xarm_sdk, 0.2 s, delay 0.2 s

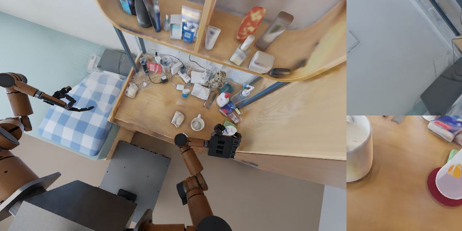R 520 -532 142, 67 -6 -74, 33 91 23, 54, tips -92 -71 151, -114 -137 152, -81 -145 151, -38 -91 42, -19 -109 34. L 433 510 116, 94 0 -35, 0 -100 1, 151, tips -94 46 167, -183 208 115, -159 231 111, -37 91 42, -18 109 36. Camera 336 -230 1031, 18 6 -98, 34 -94 0
right.set_servo_cartesian([520.3, -531.7, 142.5, 162.7, 39.0, 148.8])
right.set_gripper_position(307)
right.move_thumb(-92.5, -71.4, 151.0)
right.move_index(-114.2, -137.5, 152.3)
right.move_middle(-81.1, -145.0, 150.5)
right.move_ring(-37.6, -90.5, 42.1)
right.move_little(-18.9, -109.0, 34.4)
left.set_servo_cartesian([432.9, 509.9, 115.7, 178.7, -69.8, 1.3])
left.set_gripper_position(850)
left.move_thumb(-94.4, 46.0, 166.9)
left.move_index(-183.3, 207.6, 114.7)
left.move_middle(-159.4, 231.5, 111.1)
left.move_ring(-37.1, 90.8, 42.5)
left.move_little(-18.2, 109.1, 35.6)

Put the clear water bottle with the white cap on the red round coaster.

right.set_servo_cartesian([520.2, -531.7, 139.3, 162.7, 39.0, 148.9])
right.set_gripper_position(298)
right.move_thumb(-92.5, -71.1, 151.2)
right.move_index(-114.2, -137.1, 151.4)
right.move_middle(-80.9, -144.7, 150.4)
right.move_ring(-37.9, -90.7, 41.6)
right.move_little(-19.2, -109.2, 33.9)
left.move_thumb(-94.3, 45.9, 166.9)
left.move_index(-182.8, 207.2, 115.3)
left.move_middle(-159.2, 231.4, 111.3)
left.move_ring(-37.3, 90.9, 42.0)
